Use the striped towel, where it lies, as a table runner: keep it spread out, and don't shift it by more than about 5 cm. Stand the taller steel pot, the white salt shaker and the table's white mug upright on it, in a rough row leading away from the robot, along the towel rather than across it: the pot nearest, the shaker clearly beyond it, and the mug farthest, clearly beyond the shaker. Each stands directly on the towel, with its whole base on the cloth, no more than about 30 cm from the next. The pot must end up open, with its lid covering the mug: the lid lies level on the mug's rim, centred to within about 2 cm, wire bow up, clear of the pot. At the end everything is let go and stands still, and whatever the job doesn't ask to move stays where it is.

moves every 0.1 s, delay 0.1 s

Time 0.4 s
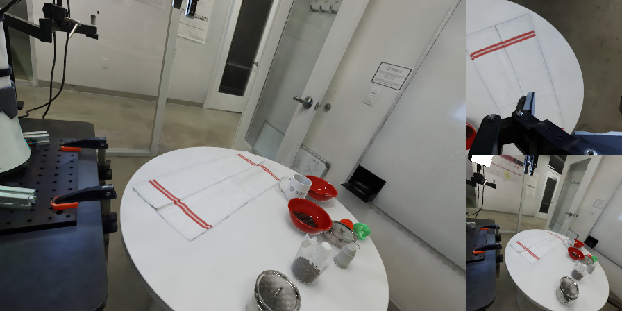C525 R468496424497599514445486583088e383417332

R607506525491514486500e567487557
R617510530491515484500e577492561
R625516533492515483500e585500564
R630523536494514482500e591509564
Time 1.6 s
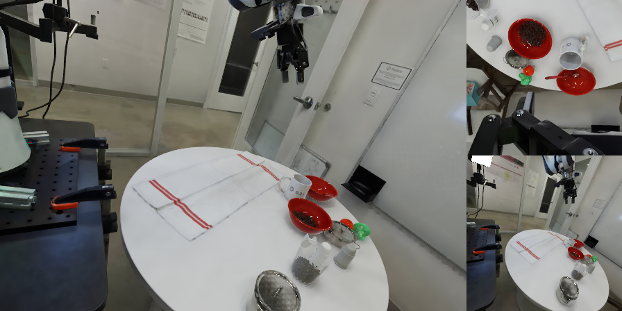C525 R557520441543590495476517596088e443428370

R591567521508505486500e571572520
R589581517509505487500e571583516
R582590512510504489500e566590511
R571592508511503490500e558593506
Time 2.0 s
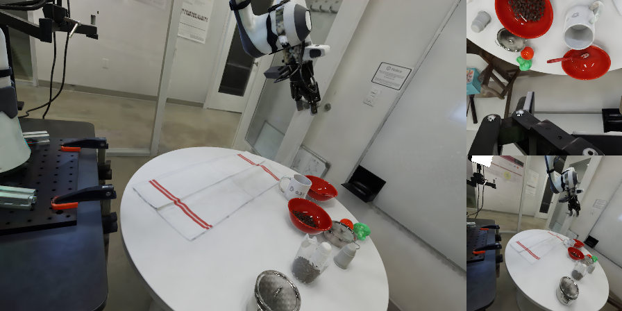C525 R579540444554584497482515597088e460445375

R560588505511503491500e548591502
R548581502511502492500e538586499
R538573500510502493500e529579496
R530562499510501494500e521571495
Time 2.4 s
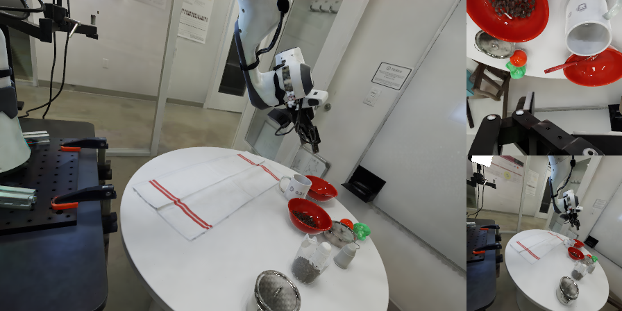C525 R594568443560580502485509599088e474468376

R524551499509501495500e515560495
R519538499507501496500e510548495
R514523501505501497500e506534497
R511509503504500497500e503521498
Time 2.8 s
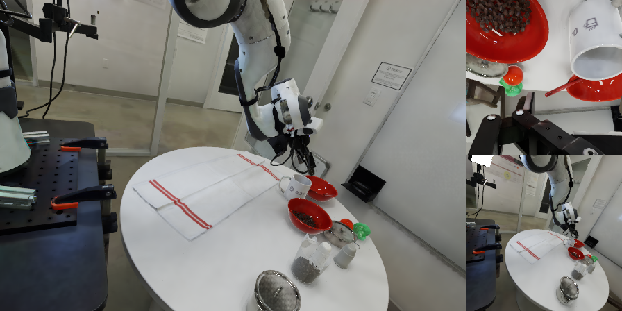C525 R598586441562578506486503599088e479484374

R509499504503500497500
R507495503503500498500
R506495503
R504496502
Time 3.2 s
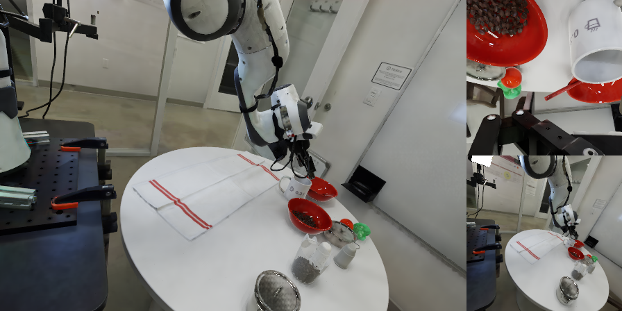C525 R600588441563578507486502599088e479488374

R503498501
R503499500
R502500500
hold
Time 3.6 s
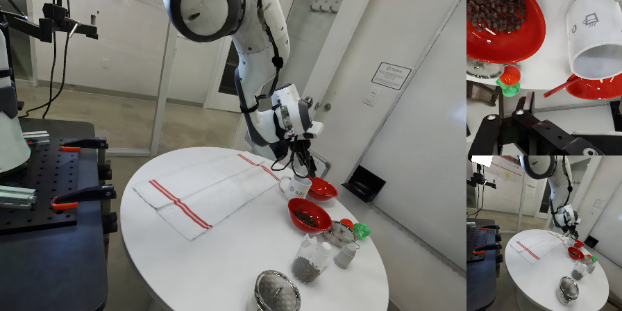C525 R600587441563577508487500599088e479488374

hold
hold
hold
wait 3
R505509501500503497476
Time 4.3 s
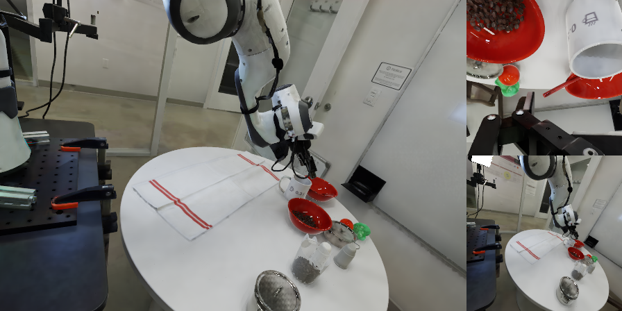C525 R601587442563577509486500599088e480489374

R510517502500506495476
R513529503500507494480
R515537504499508493491
R512535504499506494500
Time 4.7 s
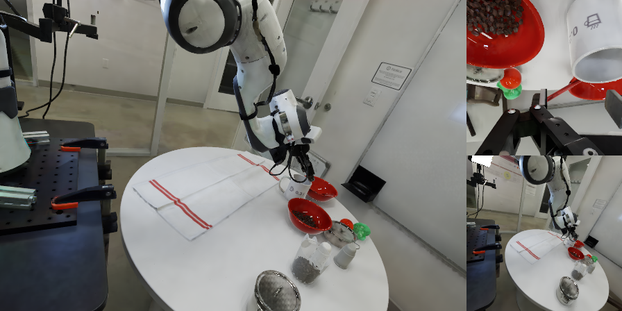C525 R602592442566575507491498600064e479494375

R509531503498504495500
R507523502498503496500
R506518500498502497500
R506510499498502497500
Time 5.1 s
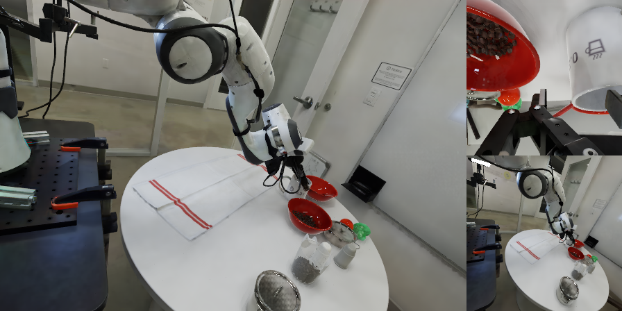C525 R603602443568573506493498600064e477507378

R505504499497502498500
R504500499497501498500
R503498500497501499500
R502498499497501499500
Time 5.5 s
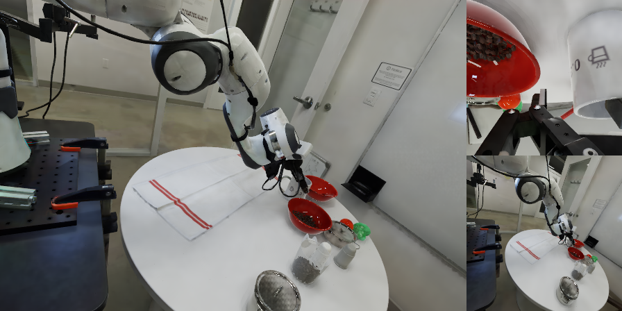C525 R604604443569572506494497600064e476512378

R501499499497501499500
R501500499497501500500
hold
hold
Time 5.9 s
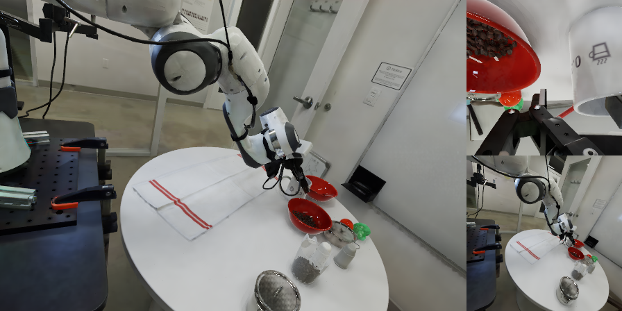C525 R604604442569572504495499600064e476512379

hold
hold
hold
hold
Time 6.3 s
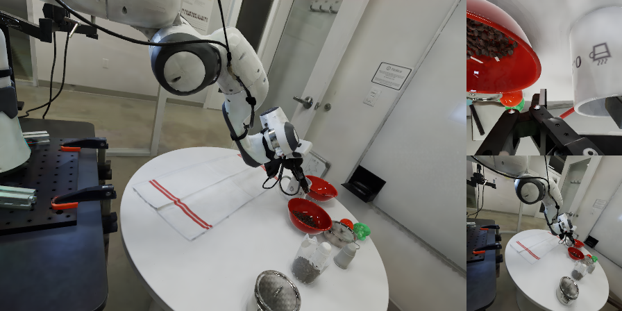C525 R604604442569572503496500600064e475513379

hold
hold
R499500500500500500460
R499500500500500500460
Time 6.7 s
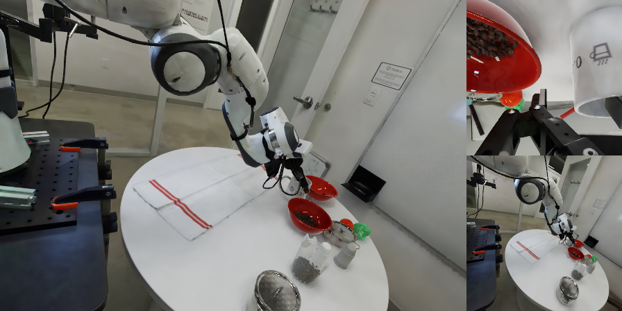C525 R604604442569572503495500600063e475513379

R499500500500500500460
R499500500500500500460
R499500500500500500460
R499500500500500500471
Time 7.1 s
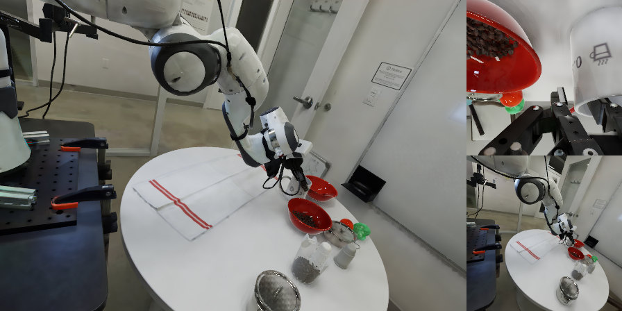C525 R604604442569572503495500600025e475513379

R499500500500500500481
R499500500500500500491
R499500500500500500491
R499500500500500500491
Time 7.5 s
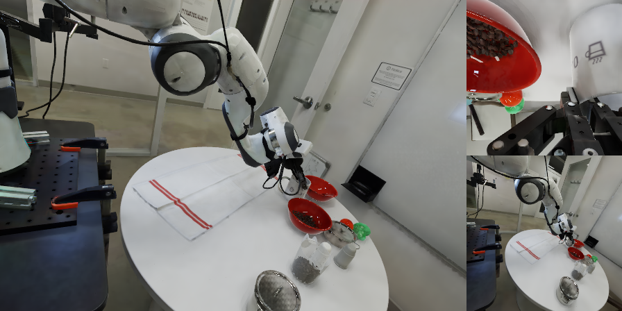C525 R604604442569572503495500600010e476513379

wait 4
R498491500
R497481500
R489470502
R482460504
R477461506
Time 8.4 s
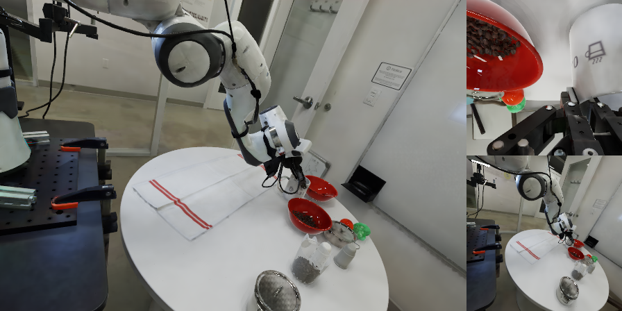C525 R603602442569572502495502600010e476507379

R473468506
R477478503
R483485502
R490488503
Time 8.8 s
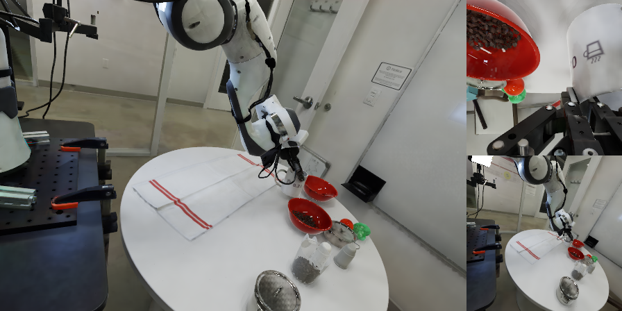C525 R597596443570572501496502600010e477494381

R496488505
R499488508503498500491
R500487509503498499491
R501488508
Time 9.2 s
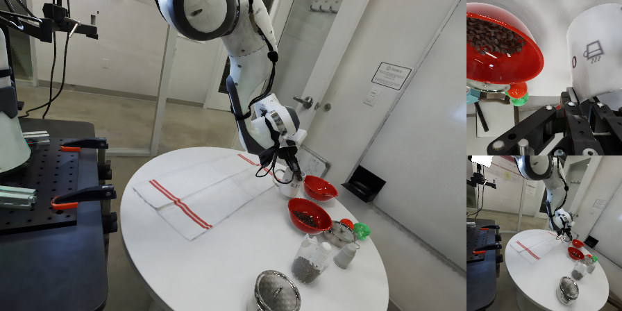C525 R595596442569573501496502600010e477490381

R501492505
R500496503
hold
hold
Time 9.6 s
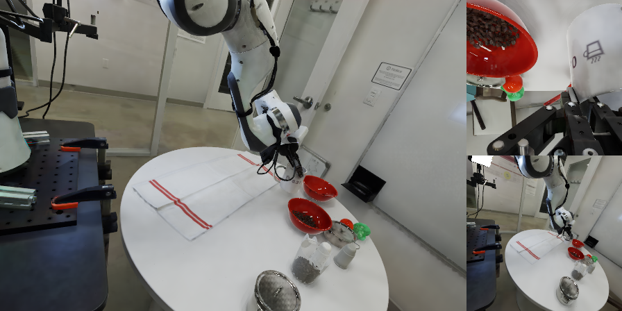C525 R596593444569572503495500600010e477488381

hold
hold
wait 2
R493500502
R485500503
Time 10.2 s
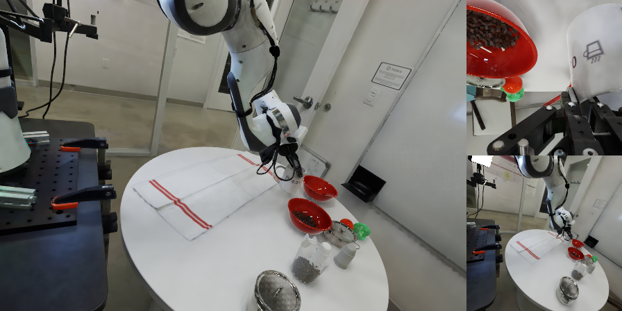C525 R595593444569572503495500600010e476488382

R467500506
R453498508
R437496509
R426493509
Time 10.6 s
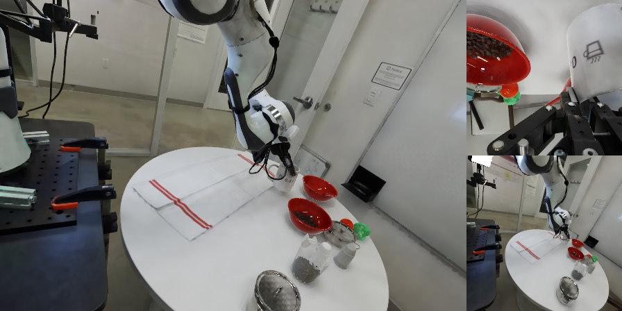C525 R587595447570571505494499600010e474483385

R422494507
R423495504
R442505499498502501491
R460514495497503500491
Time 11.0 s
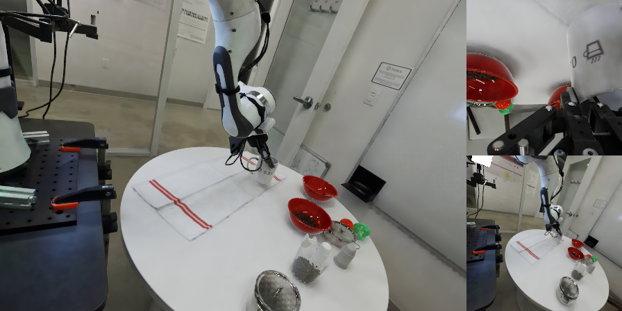C525 R566595452569572506493498600010e467472391

R481517493497503499491
R494517494498502498491
R501514497
R504514501
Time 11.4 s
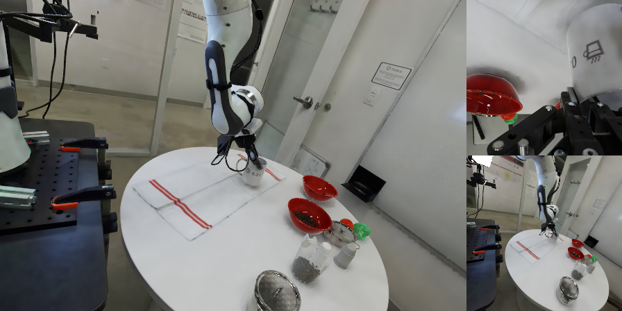C525 R558600450568573504495499600010e465469393

R504511503
R505508505
R506505506
R507504507
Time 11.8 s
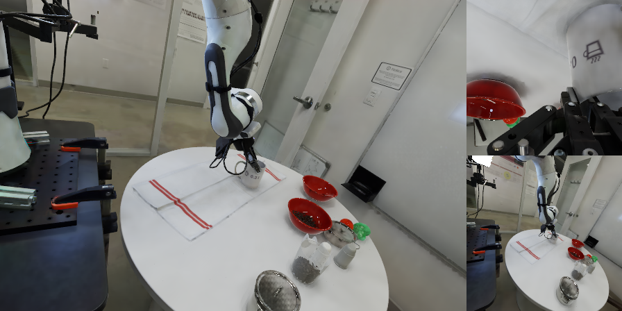C525 R557602449568574504495499600010e465470394

R507503507
R507503507
R505504507
R503504507
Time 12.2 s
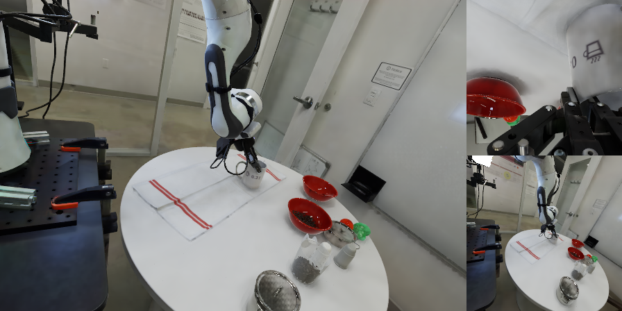C525 R558602449569572503495500600010e465470394

R501504504
R500504501
R499504499
R499504498
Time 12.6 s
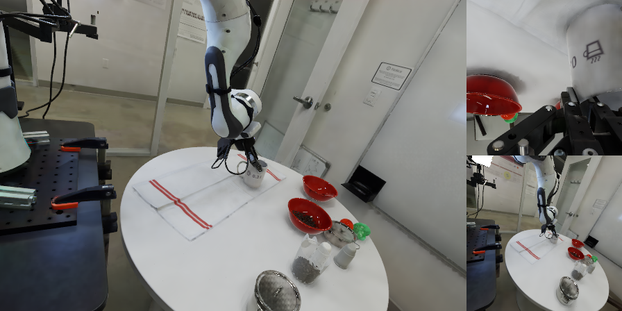C525 R559602451570571504495500600010e465472394

R498504498
R498503498
R498503498
R498503498
R498503498
R498503498
R498503498
R498503498
R498503498
R498503498
R498503498
R498503499499500501540
R498502499499500501540
R499502499499500501539
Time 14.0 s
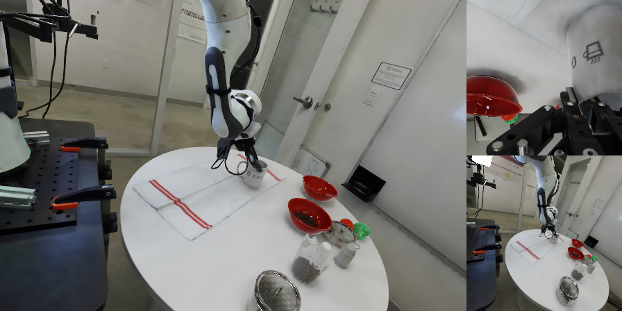C525 R559603451570572503495500600016e465472394

R501497500500500500529
R502495501500500500519
R502494502500500500509
R502494502
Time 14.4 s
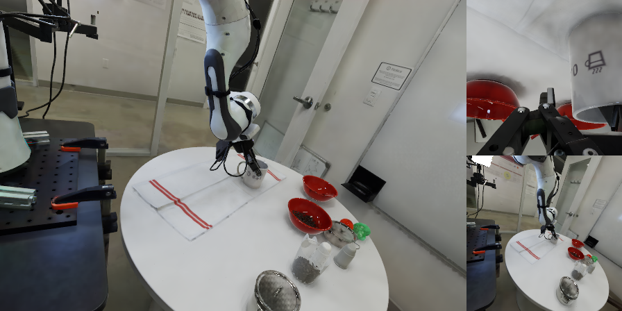C525 R558604450569572503495501600051e466473394

R502494501
R501495501
R500496500
R500497499
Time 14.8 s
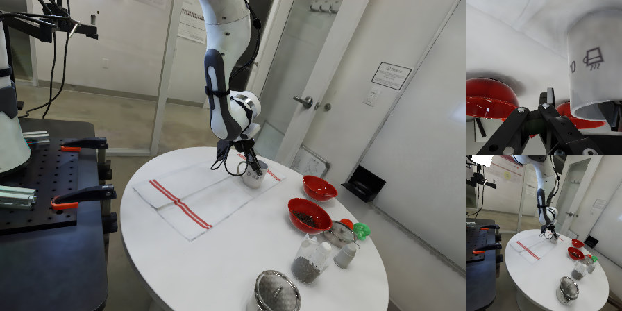C525 R559604451569572503495501600051e466473394

R499497499
R499498499
R497490499
R496482498
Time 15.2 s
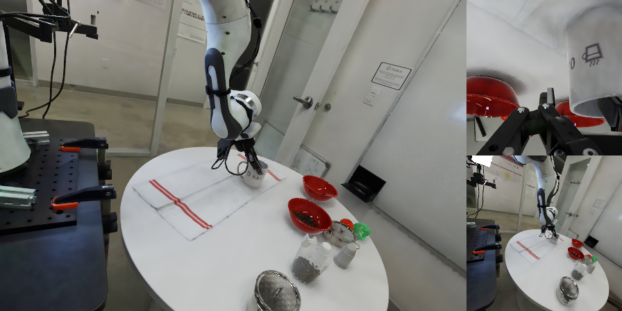C525 R559603451570572503495500600051e465472394

R494464496
R492450493
R499452474499498505500
R507461456499497510500
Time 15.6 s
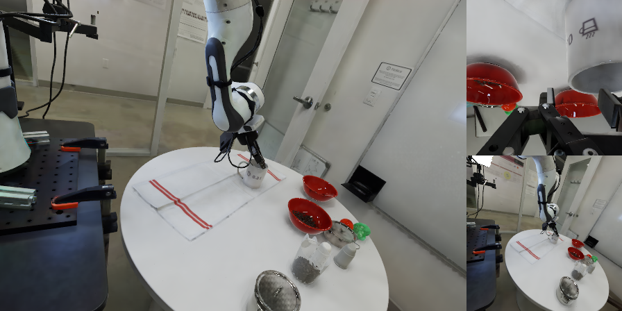C525 R560594451570571503495501600051e465466392

R517479436498495515510
R525493425497494517510
R526503426498494517507
R525508434498494516500
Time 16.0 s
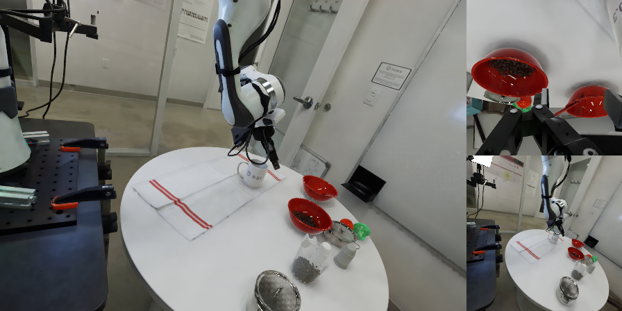C525 R567586434560580503491502600061e468458380

R522510442499493515500
R522511448499493515500
R524513447499493515500
R527516442498494515500
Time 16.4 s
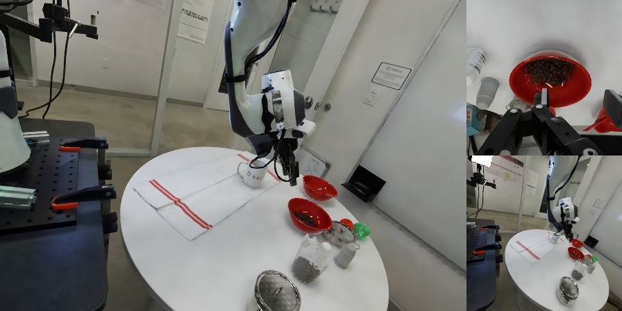C525 R576586413547588504485503599061e474459363

R531517439498494516500
R536518438498494516500
R539519439499494516500
R540520440499494516500
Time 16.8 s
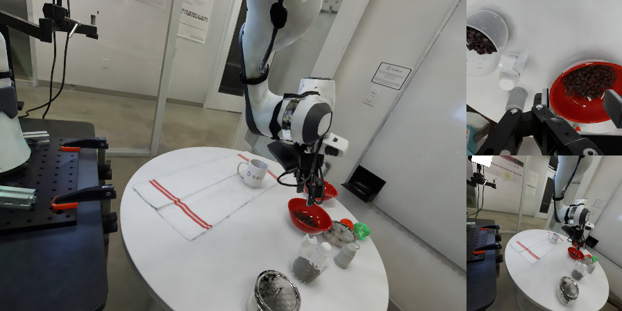C525 R583587392531595504478503598061e478464345

R538521446499495515500
R536521452499496513500
R530520465500498510500
R524519475500499508500
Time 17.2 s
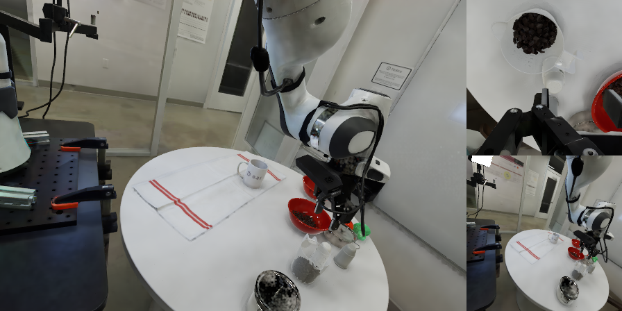C525 R593589374517598503471502596061e481474336

R516517488500501505500
R510515495500502503500
R506513499500502502500
R503512500
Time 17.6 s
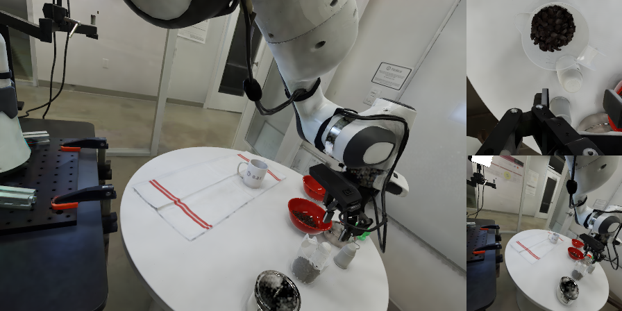C525 R597591369513599504470500595061e483481335

R502510500
R502510499499502502500
R502509499
R502506499
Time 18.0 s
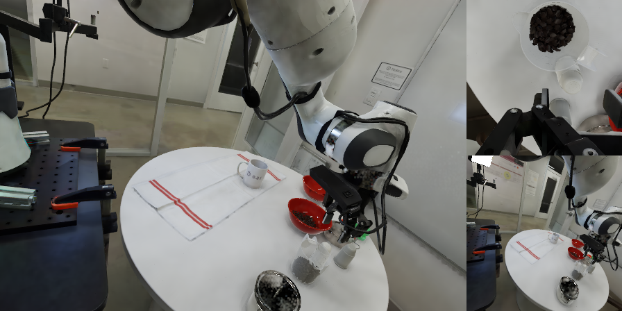C525 R597592369512599504470499595061e483483336

R502504498
R501501498
R500499498
R499498498
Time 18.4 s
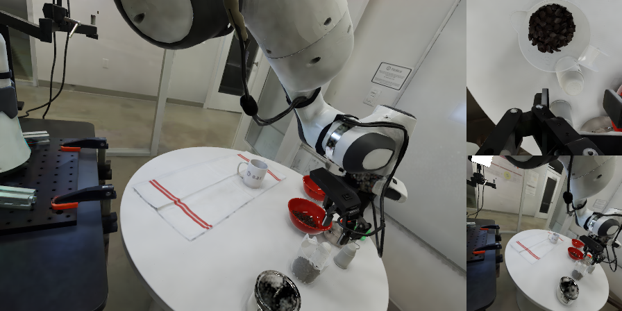C525 R598594369511599504471499596061e483485337

R499499499
R498499499
R498499499
R498498500
R498498500
R498498500
R498498500
R498498499
R498498499
R498499499
R498500500
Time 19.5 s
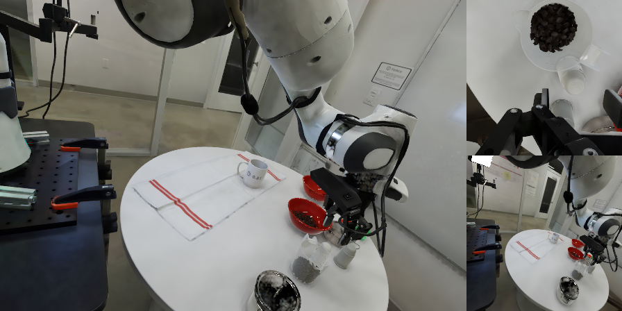C525 R598594369511599504471500596061e483485337

hold
hold
hold
hold
